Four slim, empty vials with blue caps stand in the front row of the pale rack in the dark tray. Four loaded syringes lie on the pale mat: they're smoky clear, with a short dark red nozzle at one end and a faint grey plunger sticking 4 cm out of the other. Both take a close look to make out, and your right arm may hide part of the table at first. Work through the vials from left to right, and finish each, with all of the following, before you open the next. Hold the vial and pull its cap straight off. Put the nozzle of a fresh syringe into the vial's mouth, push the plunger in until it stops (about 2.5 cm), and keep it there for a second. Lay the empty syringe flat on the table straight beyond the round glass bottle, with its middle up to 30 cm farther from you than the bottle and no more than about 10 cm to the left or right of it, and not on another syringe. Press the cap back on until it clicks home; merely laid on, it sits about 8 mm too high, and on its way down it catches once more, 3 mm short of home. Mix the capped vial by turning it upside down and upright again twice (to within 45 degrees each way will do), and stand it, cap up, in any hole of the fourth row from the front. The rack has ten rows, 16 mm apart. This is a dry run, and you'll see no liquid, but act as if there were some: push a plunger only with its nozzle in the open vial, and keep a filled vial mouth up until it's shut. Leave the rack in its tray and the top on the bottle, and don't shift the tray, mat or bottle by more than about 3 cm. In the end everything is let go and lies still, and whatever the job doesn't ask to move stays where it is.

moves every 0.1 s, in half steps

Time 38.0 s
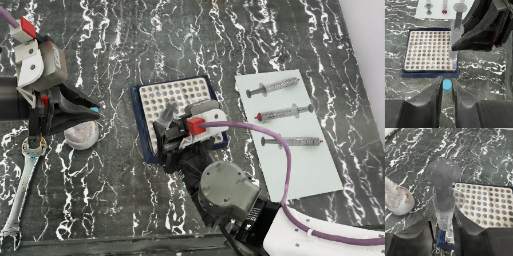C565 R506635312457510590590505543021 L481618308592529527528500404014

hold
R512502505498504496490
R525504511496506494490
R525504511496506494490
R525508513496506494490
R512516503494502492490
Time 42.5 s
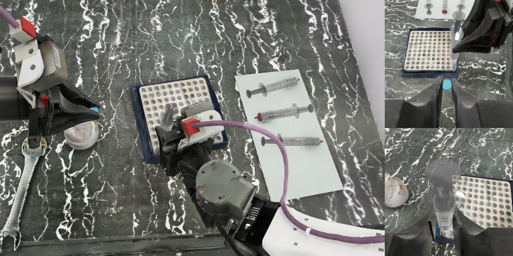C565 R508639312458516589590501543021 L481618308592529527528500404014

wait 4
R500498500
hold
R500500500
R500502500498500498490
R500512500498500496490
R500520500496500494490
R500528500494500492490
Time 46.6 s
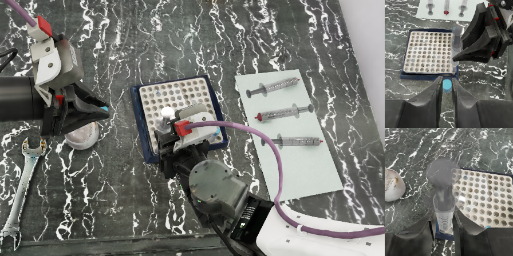C565 R507643311458520589590498543021 L487617308591531529530499405014

L611436520508498494490
L607442526508496492490
L593464529506496492490
L587480529504496494490
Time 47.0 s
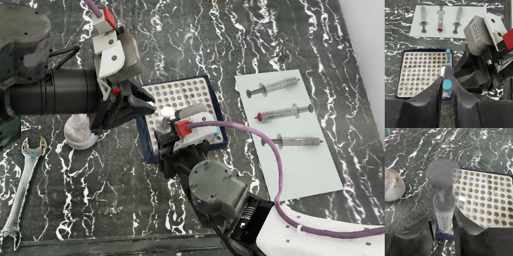C565 R507643311458520589590498543021 L503613310592530526527500404014

L563490524506498492490
L543492518508496492490
L521498513508496492490
L514508507506496492490
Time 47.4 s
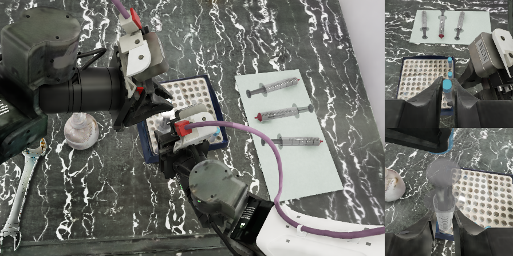C565 R507644311458520589590498543021 L509614312592528527528502404014

L512524501
L510534499
L510536499500500500490
L508536496498500500490
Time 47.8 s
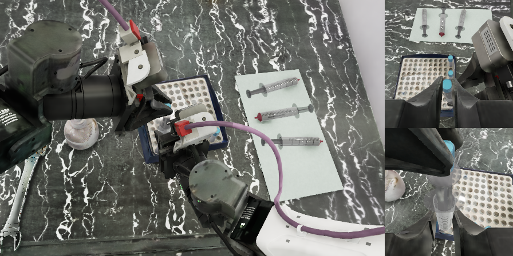C565 R507644311458520589590498543021 L509619313592528528529502404014

L503548490494500506490
L497568484485500511490
L491582479479498517490
L487594473473498521490
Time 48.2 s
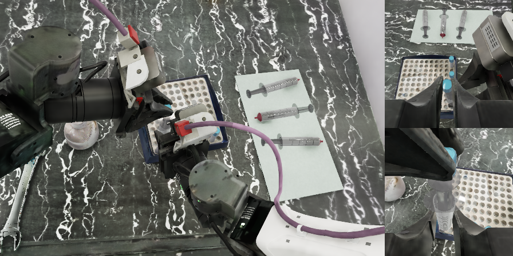C565 R507644311458520589590498543021 L509620313592526529529503404014

L482606469468498526490
L478616463464498530490
L474624459460496532490
L468632454456496536490
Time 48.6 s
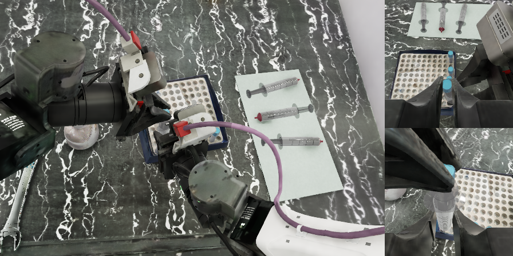C565 R507644311457520588590497544021 L509624312591529529530501404014

R504502500 L467636452454496536490
R504502500 L465640450452498537490
R504502500 L465644448452498539490
R504500502 L463648446450498539490
R504502502 L463646446450498539490
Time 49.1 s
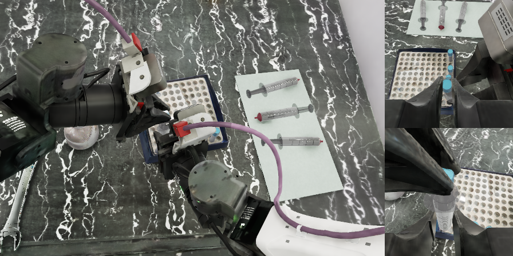C565 R507644311458520588590497544021 L509625312591530528530501404014

L463646446450498539490
L463646446450498539490
L461646446450498539490
L461646444450498539490
L461646444450498539490
L461646444450498539490
L461646444450498539490
L461648444450496541490
L459650442448496541490
L459650442448496541490
L459652442448496541490
L465640448452498537490
L470628454458498532490
L482588465471500520490
L493548478485502511490
L499516482494502504490
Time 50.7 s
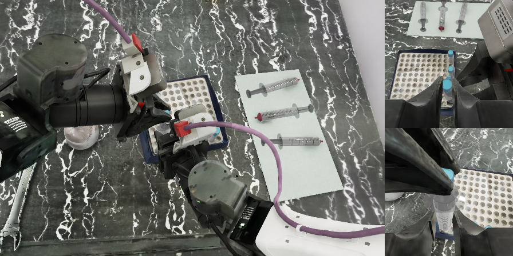C565 R507644311458520589590498543021 L509625313591529528529501404014

L503484486500502498490
L497466476504506496490
L492446465508508492490
L464448458504506494490
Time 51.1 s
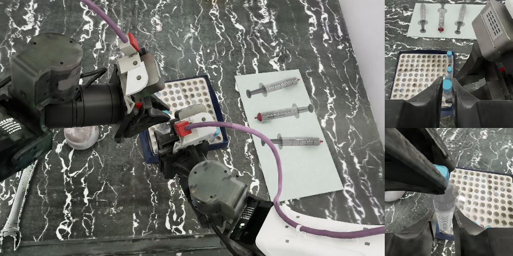C565 R507644311458520589590498543021 L508622311592527528529502404014

L440460455500504498490
R500498498 L402502461487484511490
R500496498 L371542475475462523490
R502476496504498506490 L386544462475456525490
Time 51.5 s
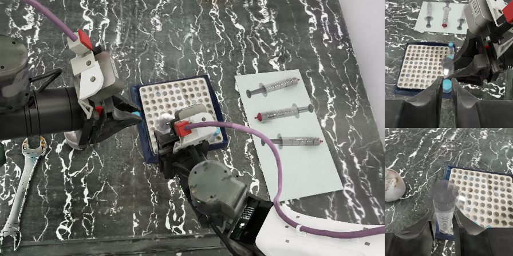C565 R507644311458520589590498543021 L494617306589529536537501407014

R504456496505498510490 L411528447481454525490
R499442488505494518490 L451514445487466519490
R491428481503488524490 L474508455489476513490
R470430490488482535490 L485518475489484511490
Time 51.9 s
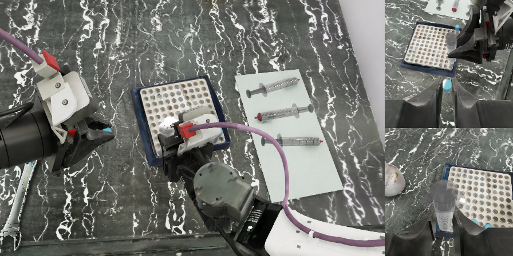C565 R509643309457522587589498545021 L487616299581535547549502413014

R452434503474480543490 L488524493487488509490
R433438554453486551490 L492516498492492506490
R414430597439494561490 L496508498496494502490
R395434620428502564490 L500504498
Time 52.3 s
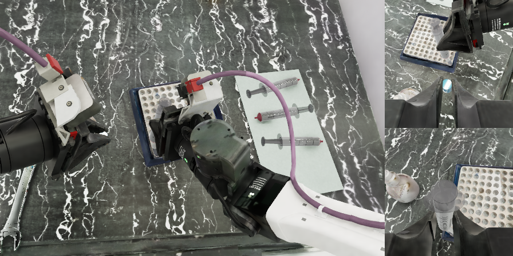C565 R503641319452536580588523542021 L485618298578539549553501415014

R388452612422506564490 L500504498
R375474583417506559490 L502502496
R370486567413510557490 L500502498
R368482567413516555490
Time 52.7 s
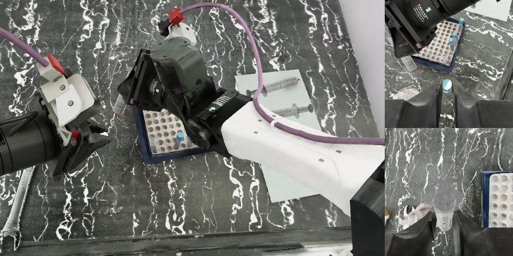C565 R487645334448558563582554519021 L486618298577539550554500416014

R368472571417522553490
R378474567421526552490
R389480560423530550490
R401496555429530544490
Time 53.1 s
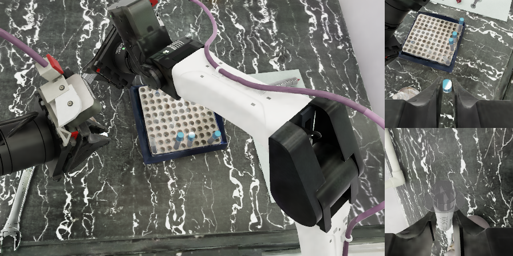C565 R469651344445571544572567482021 L485618298577539550554500416014

R405508555438528541490
R421510550456522536490
R435506544470518530490
R460494532485512523490
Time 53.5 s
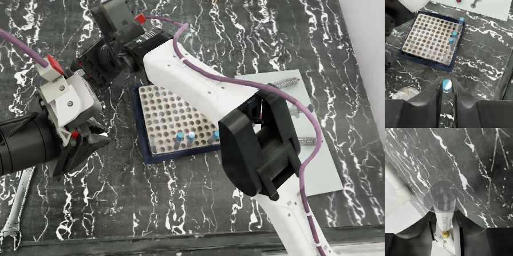C565 R459665349444577530564563455021 L485618298577539550554500416014

R470480530495508518490
R478460527503504518490
R476444531509502519490
R476434531513502519490
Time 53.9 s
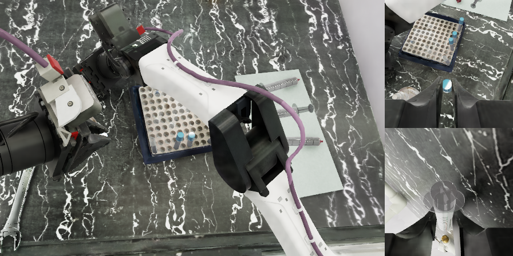C565 R459671348446580526563559450021 L485618298577539550554500416014

R476430533515500519490
R476430533515500519490
R476428533515500519490
R476428533515500519490
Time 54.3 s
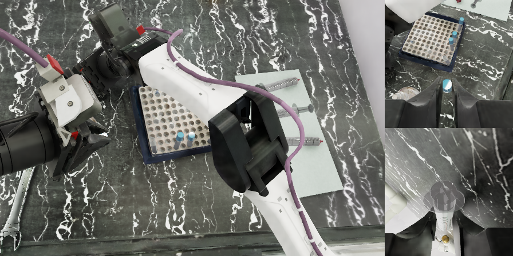C565 R459671348446580526563559450021 L485618298577539550554500416014

R476430533515500519490
R480436531513500519490
R485452523511500515490
R489470513507500510490
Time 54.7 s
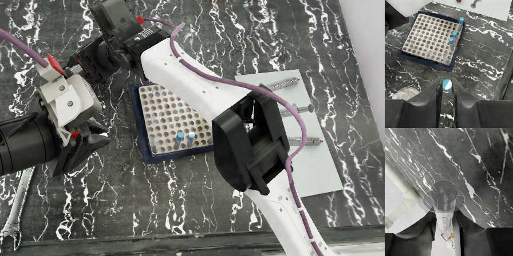C565 R457665352441575530559565452021 L485618298577539550554500416014

R492478506506500506490
R494482502
R496486498
R498490498
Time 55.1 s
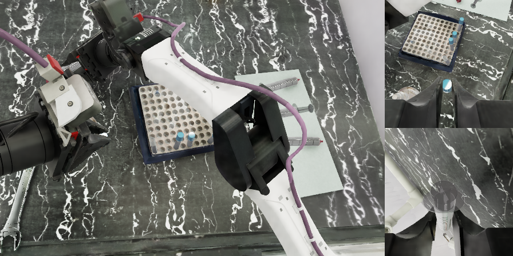C565 R456664353439573531557567453021 L485618298577539550554500416014

R500490496
R500492496
R500492496
R500492496
R500492496
R500494496
hold
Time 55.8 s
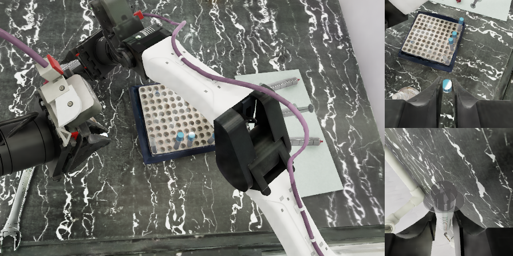C565 R456662353439573532557568454021 L485618298578539549554500416014

R502504498
R502510498
R502510498
R502510498
R502508498
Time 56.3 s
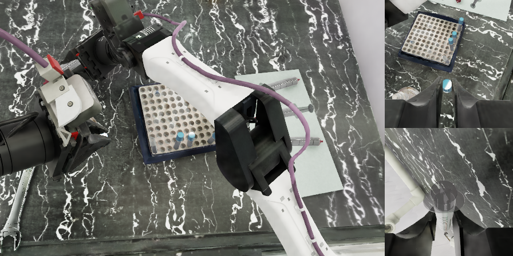C565 R456662353439573531557568454021 L485618298578539549554500416014

R502508500
R502508500
R502506500
R500504500
R502512498
R502520498496500496490
R504534496494500496490
R502542498494500496490
R504554496492500494490
R504568494490500491490
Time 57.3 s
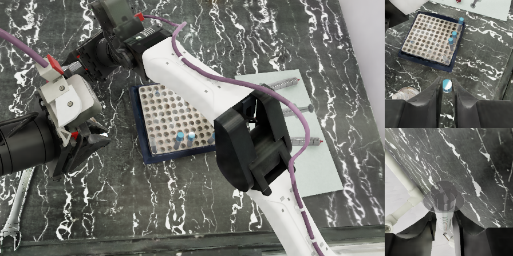C565 R457663352440574531558567453021 L485618298578539549554500416014

R504572494490500491490
R506570496490500491490
R504556496492500494516
R502542498494500496516
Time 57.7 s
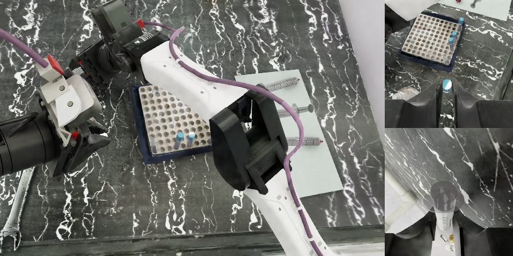C565 R457668352441576529559564451028 L485618298578539549554500416014

R500534498496500496516
R502534500
R502534500
R502534500
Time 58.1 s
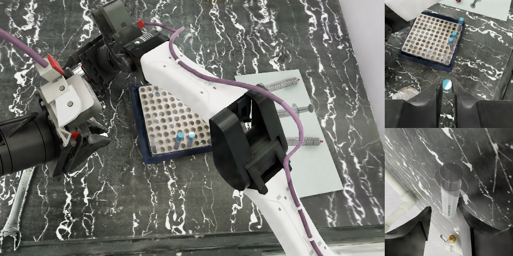C565 R457669352442576528559564451036 L485618298578539549554500416014

R500530500
R500520500
R502510500
R504510498
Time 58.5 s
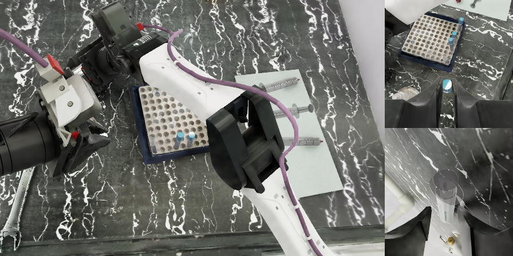C565 R457671352441576528559564451036 L485618298578539549554500416014

R504510496
R504510496
R504510496
R504510498
R504510498
R504510498
R504510498
R502510496
R502510496
R502510496
R504510498
R504508498
R504508498
R504508498
R504508498
R504508498
R502508496
R500494500502500500500
R500480502504500502500
R500442508516496505500
R499404512528492508500
R524366501542484504500
R548326493554478501500
R579294482564472500500 L504488506504498496490
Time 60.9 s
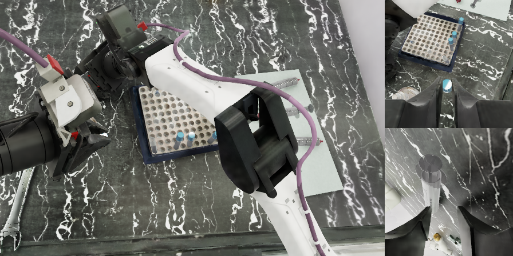C565 R464669346446579528568561460036 L485618298578539549554500416014

R595264485576466504500 L507474514510498493490
R617270486582464503500 L525462525519496485490
R633294481582464501500 L542450534529496476490
R644334470582464495500 L574476532530502474490
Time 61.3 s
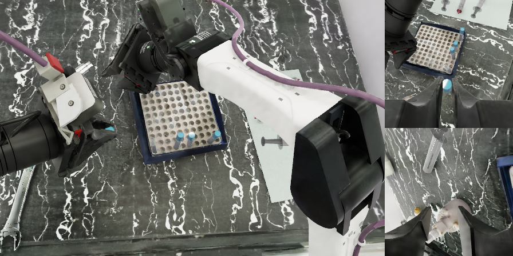C565 R485648339446575538577562487036 L489616300580532551553503415014

R651364458579462488500 L597504527526506473490
R655390451577462484500 L613530522521508475490
R657400449577460482500 L617538523519508477490
R655410447577460480500 L609550520515506481490
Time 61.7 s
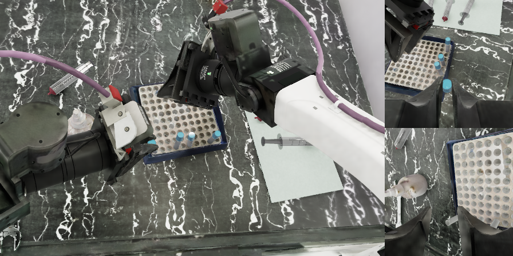C565 R513641328450573547586550514036 L506629300585528544545504411014

R651416446577458478500 L603548518513506481490
R643430444577454476500 L577552514509502486490
R642444438576450474500 L553558511507500490490
R644464434572454472500 L526542509504496492490
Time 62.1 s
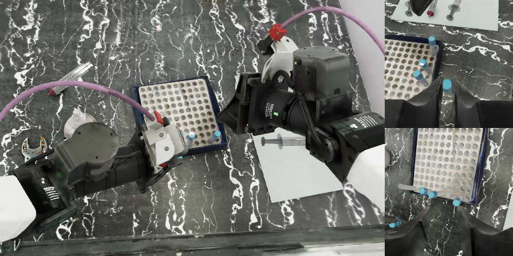C565 R540637317453566558588529538036 L517645300587529539540504408014

R644478432568458470500 L512528509502496494490
R631478447562472473500 L506504508504494492490
R616476460555484475500 L506490508504496492490
R569472482543486484500 L504486508504496492490
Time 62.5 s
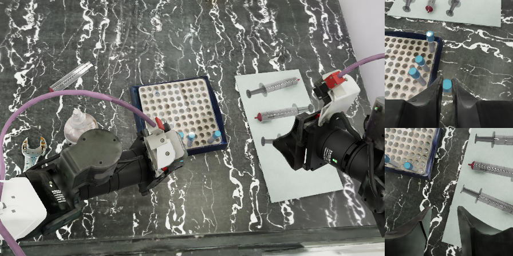C565 R566638309461560570589506545036 L517648300587529540540504409014

R531472492533486492500 L504490506502496494490
R498472500524482497500 L504492506502496496490
R486472503522484503500 L504494506
R486474505518488505500 L502496504
